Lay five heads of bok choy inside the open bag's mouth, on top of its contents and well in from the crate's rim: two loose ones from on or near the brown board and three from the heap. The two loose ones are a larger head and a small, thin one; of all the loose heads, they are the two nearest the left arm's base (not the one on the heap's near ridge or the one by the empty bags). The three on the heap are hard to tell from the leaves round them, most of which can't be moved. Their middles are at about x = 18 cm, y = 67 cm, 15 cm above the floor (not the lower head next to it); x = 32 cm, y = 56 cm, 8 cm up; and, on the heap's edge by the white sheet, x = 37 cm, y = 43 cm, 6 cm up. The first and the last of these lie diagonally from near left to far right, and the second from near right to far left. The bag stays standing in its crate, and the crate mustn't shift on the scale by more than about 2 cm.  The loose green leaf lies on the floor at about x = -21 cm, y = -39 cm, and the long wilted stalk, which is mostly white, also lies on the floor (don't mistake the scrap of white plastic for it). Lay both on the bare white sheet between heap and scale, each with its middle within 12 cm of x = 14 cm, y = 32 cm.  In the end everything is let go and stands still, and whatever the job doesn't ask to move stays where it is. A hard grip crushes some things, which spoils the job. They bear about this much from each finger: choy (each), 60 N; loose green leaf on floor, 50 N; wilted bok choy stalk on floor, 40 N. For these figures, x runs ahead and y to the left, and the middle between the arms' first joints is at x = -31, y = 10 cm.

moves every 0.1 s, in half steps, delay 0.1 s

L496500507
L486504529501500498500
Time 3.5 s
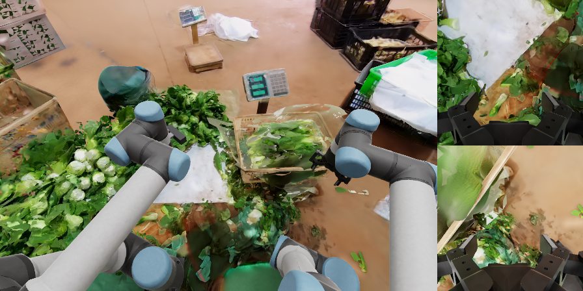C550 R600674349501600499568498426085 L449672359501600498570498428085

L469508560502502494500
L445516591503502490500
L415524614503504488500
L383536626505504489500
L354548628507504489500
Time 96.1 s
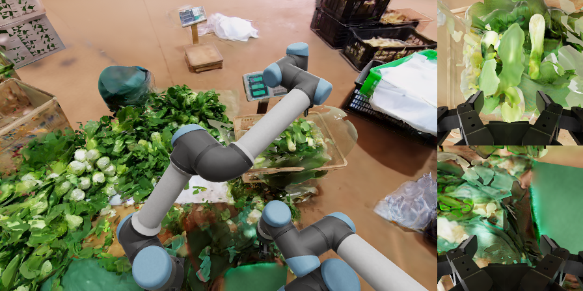C550 R540720303500600500482500402085 L587658418522596484402521494077

L502506501
L502504501
L501506502
L501506502
L501508502
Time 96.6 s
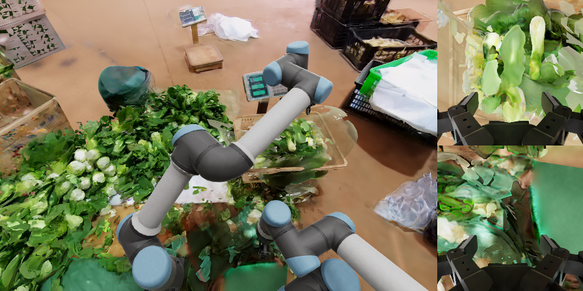C550 R540720303500600500482500402085 L587657418522596484402521494085

L500506500
hold
hold
hold
hold
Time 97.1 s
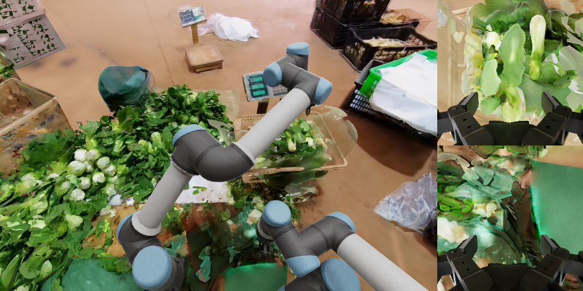C550 R540720303500600500482500402085 L587658418522596484402521494085

hold
L495498505502500501500
L482498514506500502500
L463496529514500502500
L439496542520500501500
L418494550526502503500
L399494553528502503500
L385496552531502506500
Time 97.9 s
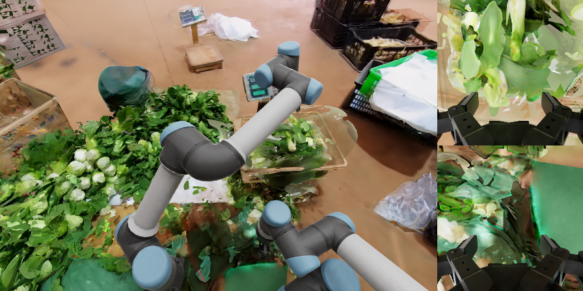C550 R540720303500600500482500402085 L575658426520598496402520497085

L373498549533500507500
L365502540533498507500
L361504531531498508500
L362506519529498508500
L375504512527498509500
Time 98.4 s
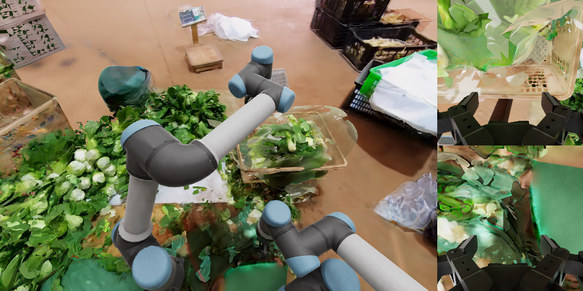C550 R540720303500600500482500402085 L546659435514597520401514501085

L391506506523498508500
L415504502517498507500
L446502500511498505500
L475498500
L494496500
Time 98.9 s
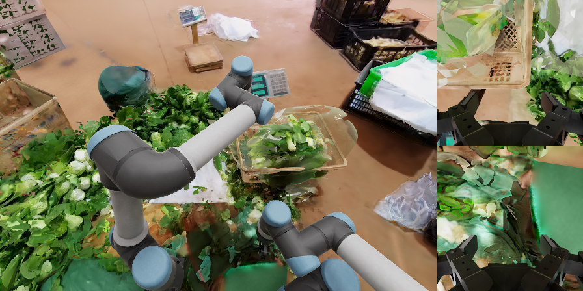C550 R540720303500600500482500402085 L526661436509594534400509501085

hold
hold
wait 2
L477510510
L412544534502490501500
L320590561503478503500
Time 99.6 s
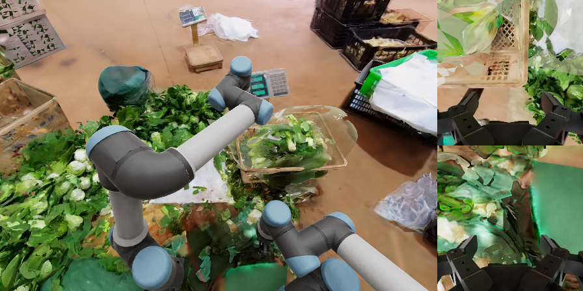C550 R540720303500600500482500402085 L523662437508594534400509500085

L231630568505468505500
L304592543503478505500
L273600520502474507500
L230614494504468507500
L260602491502472507500
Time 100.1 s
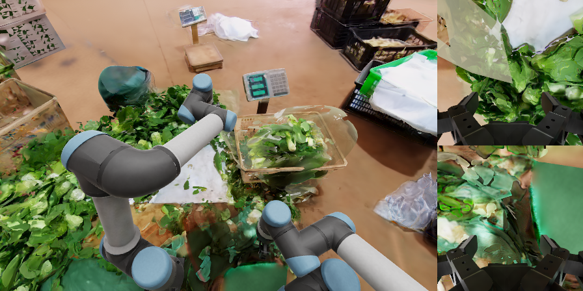C550 R540720303500600500482500402085 L475685447497593537402505480085

L274592462502474507500
L280588441502476507500
L308580442502478507500
L365554447501484504500
L415534461499488502500
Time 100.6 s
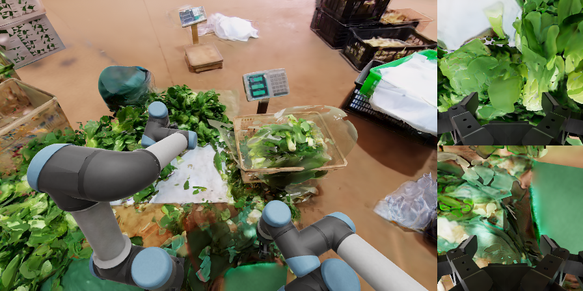C550 R540720303500600500482500402085 L425706438485592537408501461085

L428528466499490502500
L483506493
L498500499
hold
hold
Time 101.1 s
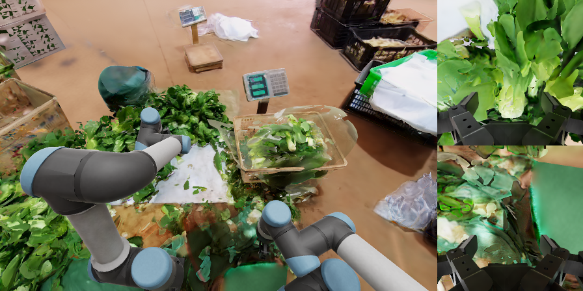C550 R540720303500600500482500402085 L415710433482591536410500457085

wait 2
L500512500500500500487
L500524500500500500487
L500534500500500500488
L501536498
L501538498
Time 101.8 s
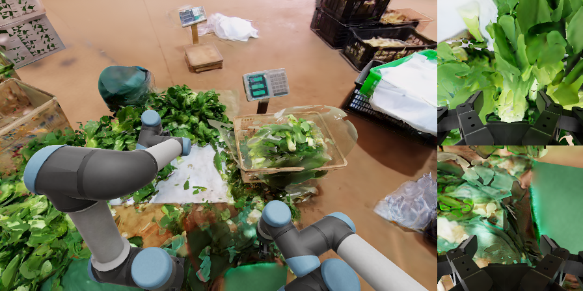C550 R540720303500600500482500402085 L415713433482591537410500457072

L501528498
L499528504
L496528507
L495536511
L495532511
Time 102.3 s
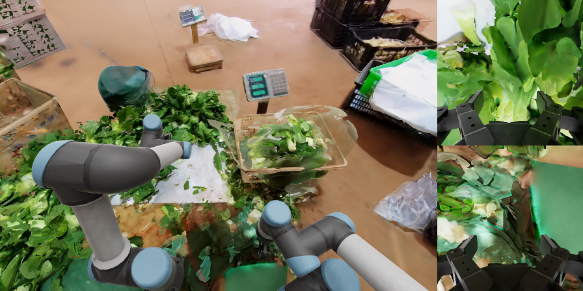C550 R540720303500600500482500402085 L415720434482591537410500457072

L497524510
L496518507
L498516508
L498516508
L498512506
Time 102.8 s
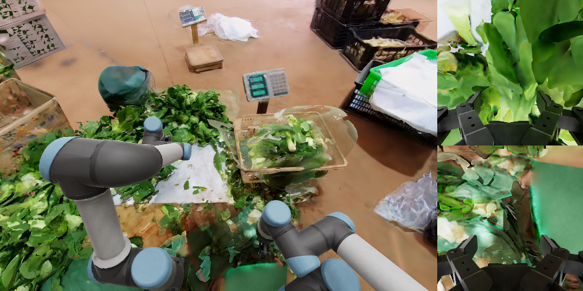C550 R540720303500600500482500402085 L414725436482591537410500457072

L499508504500500500460
L499504504500500500460
L499502502500500500460
L499502502500502500460
L502502501500502500460
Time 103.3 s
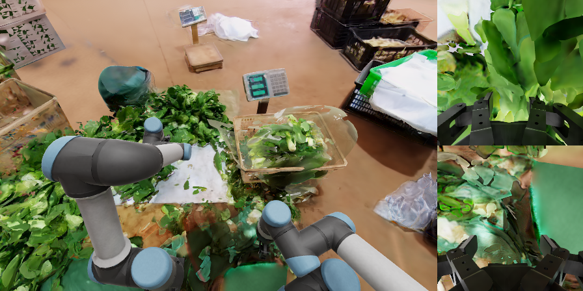C550 R540720303500600500482500402085 L413725436482591537410500457039

L502500499500502500463
L502502501498500499463
L500500500500500500463
L500500500
hold
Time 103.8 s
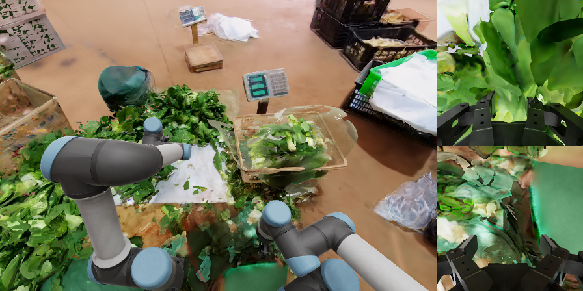C550 R540720303500600500482500402085 L413725436482591537410500457037

hold
L501476502
L502428507
L504408507
L503436505
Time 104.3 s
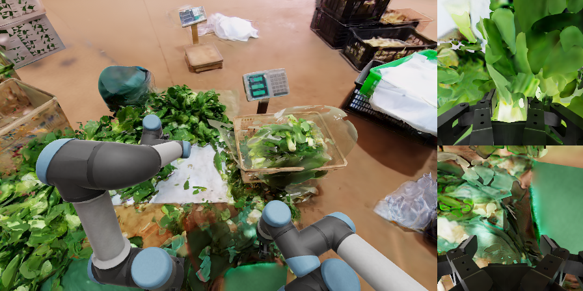C550 R540720303500600500482500402085 L413719436482591537410499457037

L502480501
L501496502
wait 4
L524484502501500498490
L584442502502502492490
L664384492506502487490
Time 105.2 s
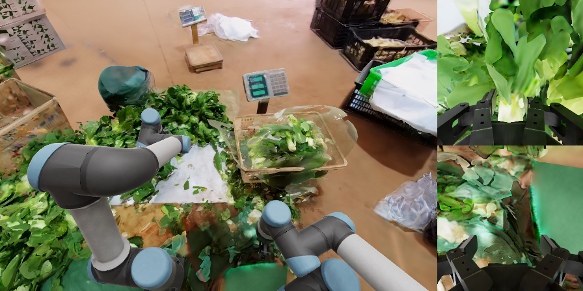C550 R540720303500600500482500402085 L418711436483591537410501457037

L728334470509504484490
L661382471507502489490
L667374448506504487490
L676362417504504485490
L655376426504504486490
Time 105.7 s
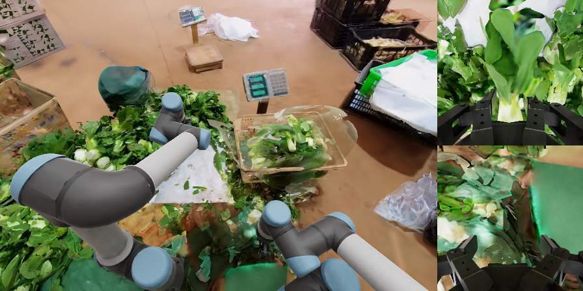C550 R540720303500600500482500402085 L455683429493591541409511460037

L621396419504502486490
L596410420501502488490
L597408416501502488490
L541458461
L511490490
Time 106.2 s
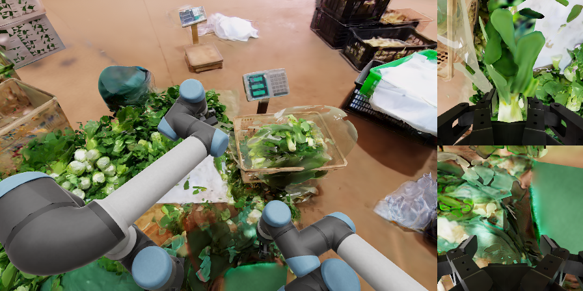C550 R540720303500600500482500402085 L481660411503590543410521462037

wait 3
L508498502
L525494509498504501490
L549486519494508500490
L575482529489510501490
L599478533485512502490
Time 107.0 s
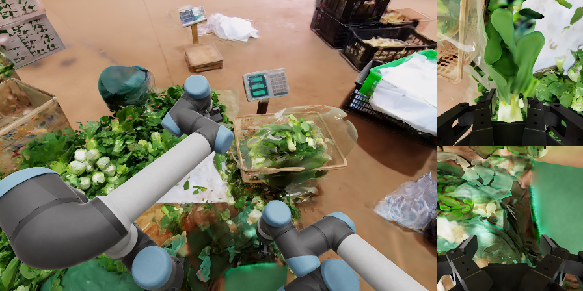C550 R540720303500600500482500402085 L487658412504591541409520464037

L619478534481516503490
L634478534478518504490
L645482531478518504490
L653488525478518506490
L657494517476520504490
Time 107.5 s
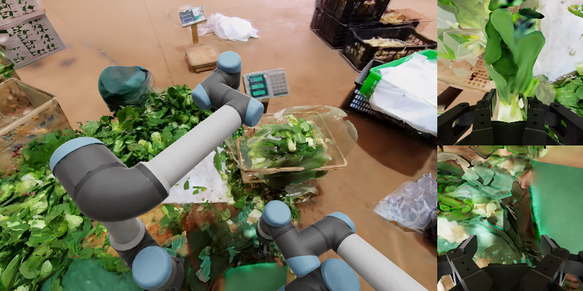C550 R540720303500600500482500402085 L516652420506596526405513473037

L655502509476520506490
L649510501476518506490
L639516492478516506490
L626522484478516504490
L611526478480514505490
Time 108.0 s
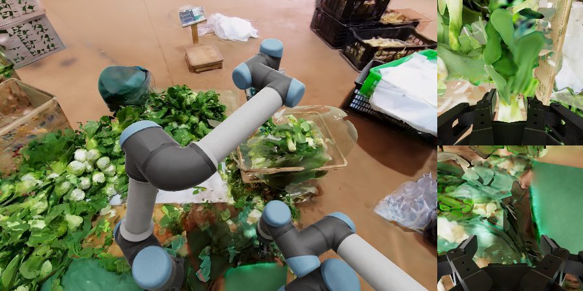C550 R540720303500600500482500402085 L549652421504600507401505485037

L596526476482514505490
L579524478486510505490
L557522480489508503490
L535516487493504502490
L516510494
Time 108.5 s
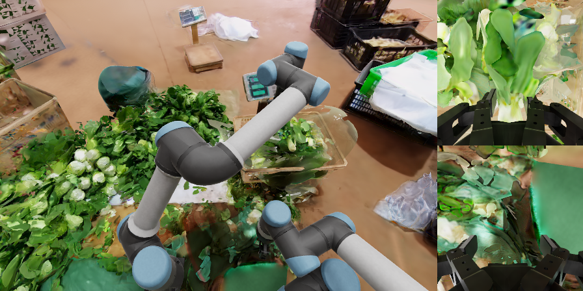C550 R540720303500600500482500402085 L567656416501600496400501493037

L507506498
L504506499
L502506499
L502506501
L502506501
L502504501
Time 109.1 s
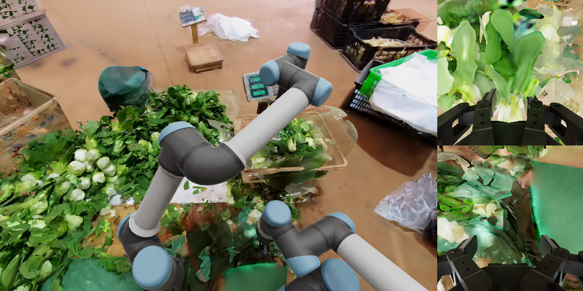C550 R540720303500600500482500402085 L568657416500600495400500493037

hold
hold
L500514500
L500526500
L500534500
L498528499
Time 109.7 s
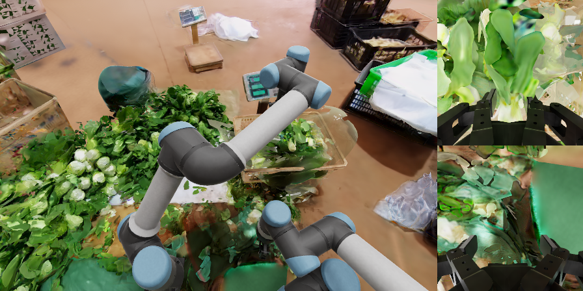C550 R540720303500600500482500402085 L568660416500600495400500493037

L499524498
L499524498
L498524499
L498526499
L498524499
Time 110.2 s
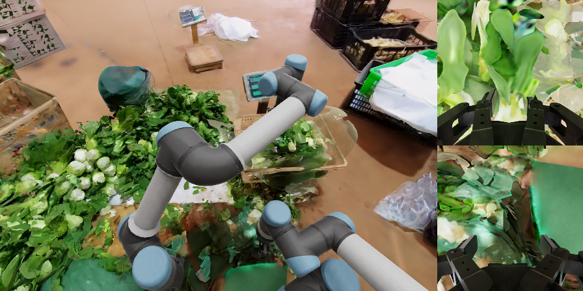C550 R540720303500600500482500402085 L569668416500600494400500494037

L498522499
L498516499
L498514499
L496512499500500500466
L496516499500500500466
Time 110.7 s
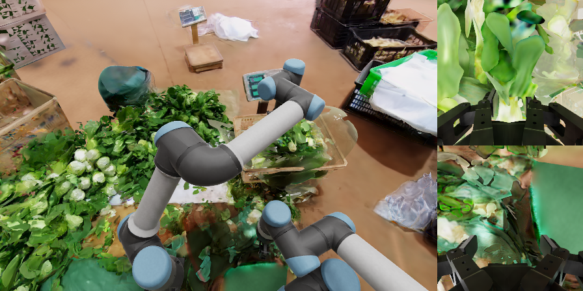C550 R540720303500600500482500402085 L569671416501600495400501494034

L496516499498500501520
L500500500500500500520
L500500500500500500527
L501486502500500500521
L498500501499500502510
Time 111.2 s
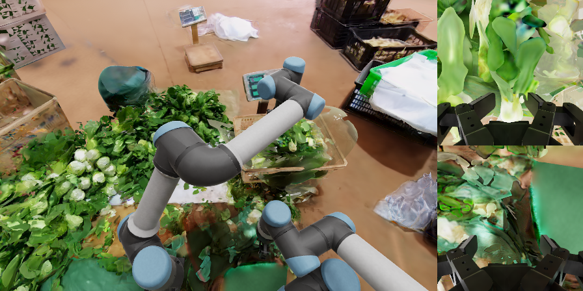C550 R540720303500600500482500402085 L569669416502600496400502494049

hold
L498504501
hold
hold
hold
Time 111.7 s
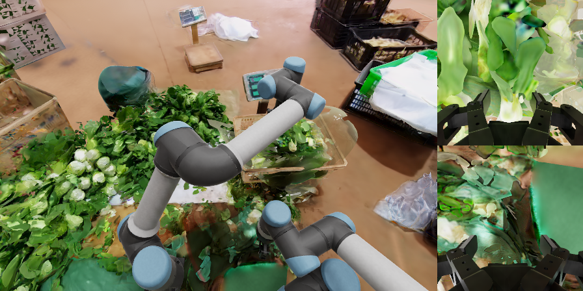C550 R540720303500600500482500402085 L569669416502600496400502494054

hold
L498488501
L499476502
L499468502
L499468502
L500466500
L499472502
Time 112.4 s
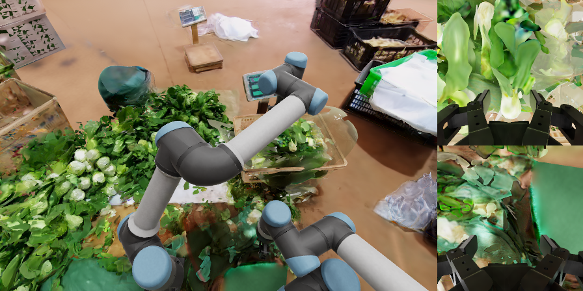C550 R540720303500600500482500402085 L569664416502600496400501494054

L499472502500500500531
L499472502500500500531
L499470502501500498530
L499482502501500498518
L500492500500500500507
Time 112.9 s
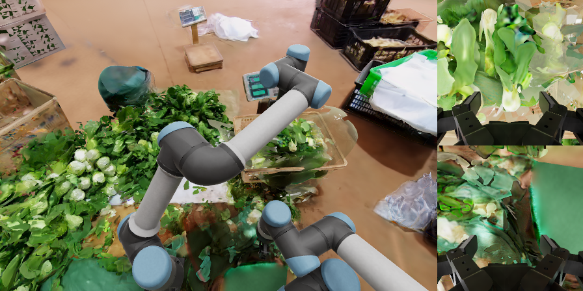C550 R540720303500600500482500402085 L569658416502600496400501494082

L498494499
L499494502
L499496502
L499496502
hold
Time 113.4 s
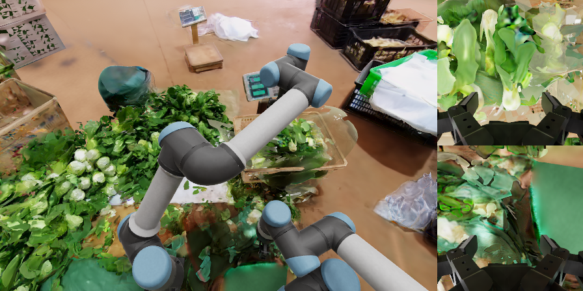C550 R540720303500600500482500402085 L569658416501600496400501494085

L498496499
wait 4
L486498505501492498500
L448496517500476500500
L395494530498452499500
L346496533498432501500
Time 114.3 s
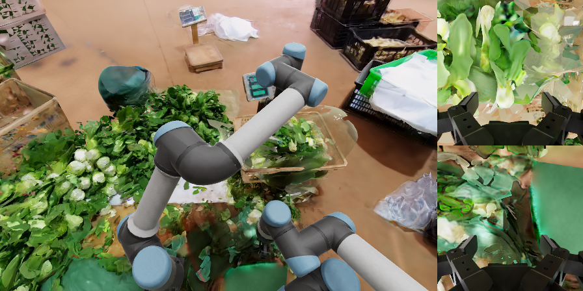C550 R540720303500600500482500402085 L563657418502600496401502485085

L317502527498420499500
L310506515498416499500
L321510504496422499500
L353512493496434499500
L403512492498458499500
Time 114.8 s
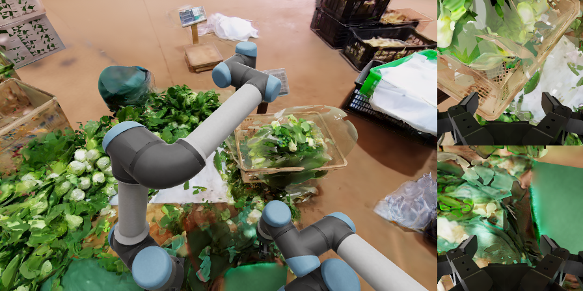C550 R540720303500600500482500402085 L524658422505600496427501432085

L456506494500480500500
L490502499
hold
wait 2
L494508507499496502500
L473530524498482506500
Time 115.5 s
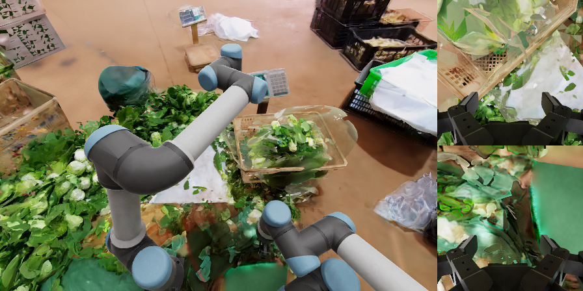C550 R540720303500600500482500402085 L515659421506600496437500422085

L443560549499464510500
L412590572500446515500
L384614585501432519500
L361632587503422521500
L341642582504416524500
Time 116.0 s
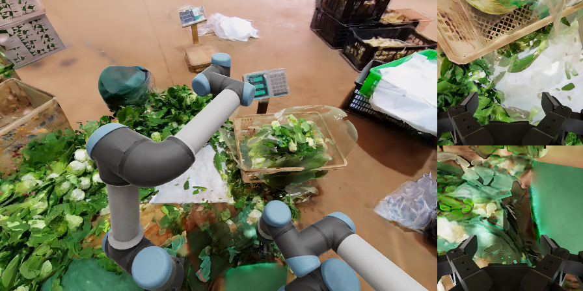C550 R540720303500600500482500402085 L498675434497600497469496405085

L332642569506416524500
L332636556506420524500
L340626540506426522500
L358610526505436520500
L389586514504450516500
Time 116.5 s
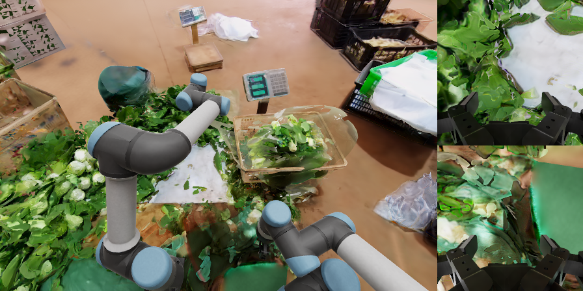C550 R540720303500600500482500402085 L461704448481598496532502405085

L430556506502470509500
L469528500501486504500
L492512498
L499508498
L500508500
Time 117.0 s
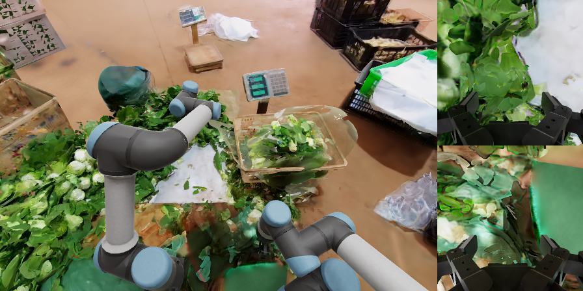C550 R540720303500600500482500402085 L449712449477597494549506413085

L500506500
L500504500
hold
hold
L502514501500500500483
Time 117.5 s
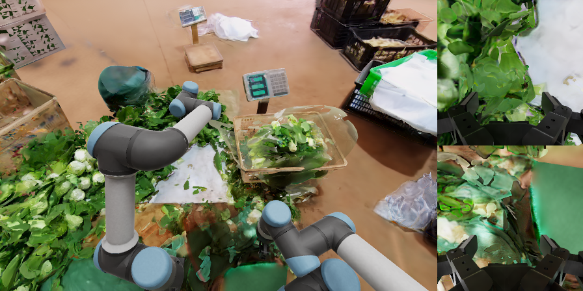C550 R540720303500600500482500402085 L449713449477597493549505413085

L502526501500500500483
L502534501500500500484
L502534499
L502534499
L502524499
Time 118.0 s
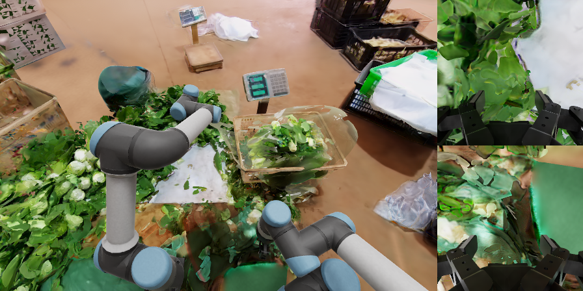C550 R540720303500600500482500402085 L449719449477597493549506413068

L498522499
L497526497
L493534496
L493534496
L492524498
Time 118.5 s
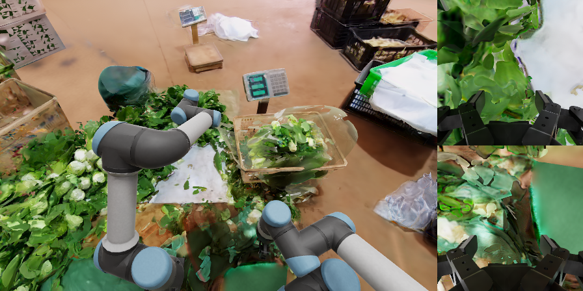C550 R540720303500600500482500402085 L449725449477597493549506413068

L494520498
L494518498
L494518498
L494512498
L496506499500500500460
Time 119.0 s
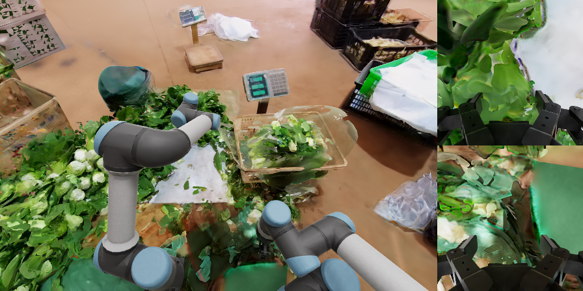C550 R540720303500600500482500402085 L448729449477597493549506413068

L496504499500500500460
L498502499500500500460
L498502499498500499460
L499502498498500499462
L499502498498500499463
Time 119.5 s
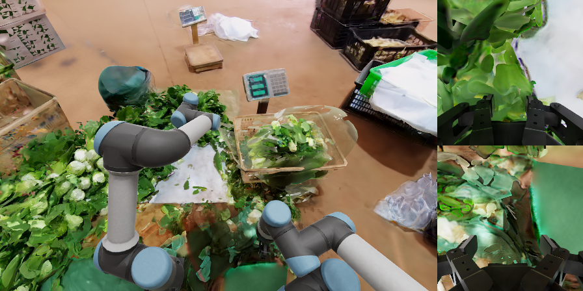C550 R540720303500600500482500402085 L448729449477597494548506413036

L499502498498500499464
L499502498500500500464
hold
hold
hold
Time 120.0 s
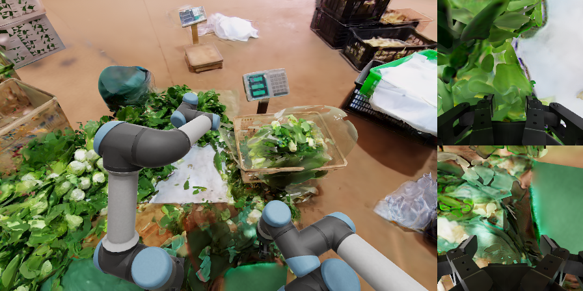C550 R540720303500600500482500402085 L448729449477597494548506413035

hold
L499490498
L498478499
L498468499
L500464500500500500470
L500462500500500500476
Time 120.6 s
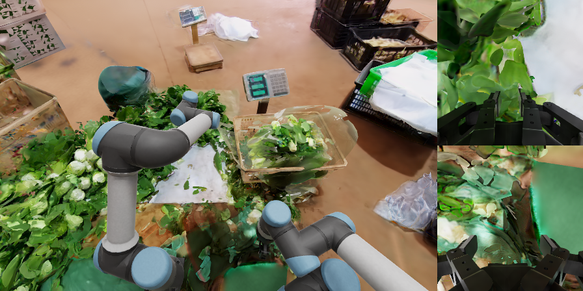C550 R540720303500600500482500402085 L448725449477597493548505413010

L500460500500500500490
L499464502
L500500500
L500500500
hold
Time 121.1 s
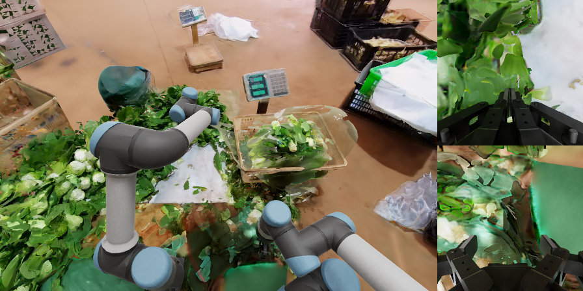C550 R540720303500600500482500402085 L447722448477597493548505413001

L500486500
L501494502
L501494502
L511488507500500500540
L518482511500500500540
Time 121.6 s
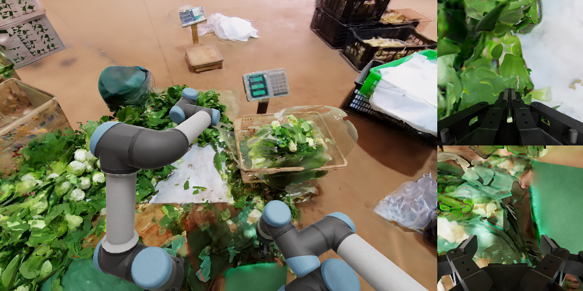C550 R540720303500600500482500402085 L447722448477597493548505413002

L518484511500500500540
L509492505500500500540
L504498501500500500540
L504500501500500500531
L504500501501500498520
